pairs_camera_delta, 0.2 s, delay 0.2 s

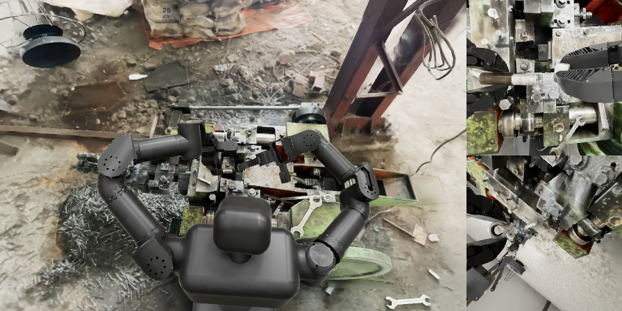R 37 49 1158, -81 33 49, -46 15 -87, 26. L -69 69 1188, 22 57 79, -12 82 -56, 22. Camera 1173, 1 -55 -84

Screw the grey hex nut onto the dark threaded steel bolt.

R: position x=-1 y=+0 z=-1 rotation rx=+5.7 ry=-2.5 rz=-0.8 grip=-26 | L: position x=+5 y=-11 z=+1 rotation rx=+0.2 ry=+2.7 rz=+2.7 grip=-22
